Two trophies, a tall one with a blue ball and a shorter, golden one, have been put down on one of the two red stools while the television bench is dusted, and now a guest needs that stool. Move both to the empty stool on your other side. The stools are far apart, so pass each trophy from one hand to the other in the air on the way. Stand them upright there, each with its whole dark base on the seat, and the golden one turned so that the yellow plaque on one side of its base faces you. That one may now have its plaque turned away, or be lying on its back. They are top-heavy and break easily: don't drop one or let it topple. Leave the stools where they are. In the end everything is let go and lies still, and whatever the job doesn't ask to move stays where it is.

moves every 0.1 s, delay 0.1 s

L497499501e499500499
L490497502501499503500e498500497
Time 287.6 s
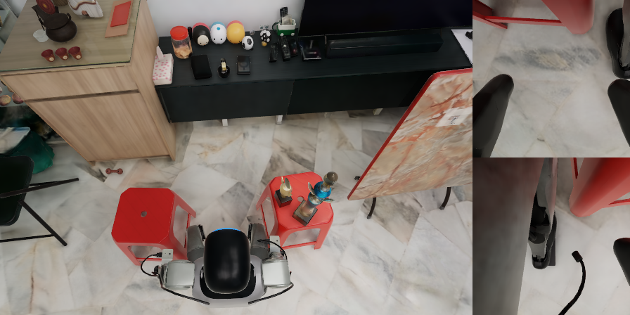C561 R535850319489592538599511503074e535763289 L414846302481595525598519503073e439757285

L481493505502498506500e496499493
L472489507503498508500e493498490
L470485510504498509500e491497487
L472484511504498508500e490497484
L478482513504499507500e488495482
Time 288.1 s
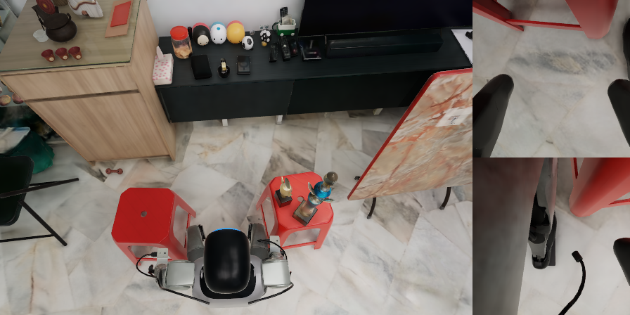C561 R535850319489592538599511503074e535763289 L406843303472592526596527506073e437757281

L491485513504500503500e487493484
L507490509502501498500e489494482
L517493505501501495500e490493484
L523495500499502493500e491493484
L527497496497502492500e492493486
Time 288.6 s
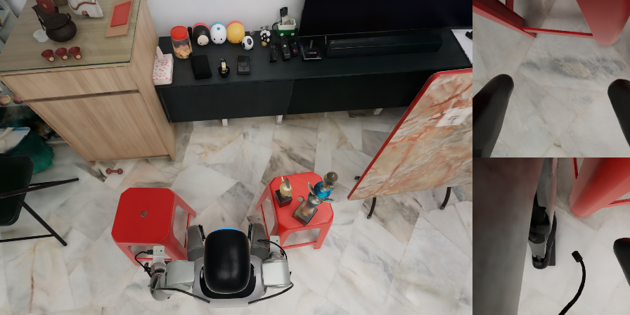C561 R535850319489592538599511503074e535763289 L404838305470591528595529506073e433754273

L528498493496502492500e494494488
L524499492497502493500e495495491
L516499494498501496500e496496494
L507499498e498498497
hold
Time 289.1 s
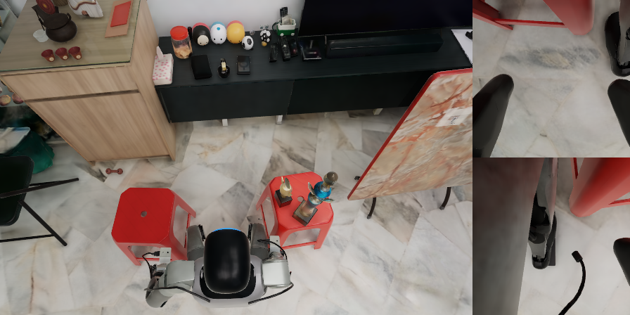C561 R535850319489592538599511503074e535763289 L414837302480595525598519503073e431752269

L498499500
L498499500
L498498500
L498498501
L499499502
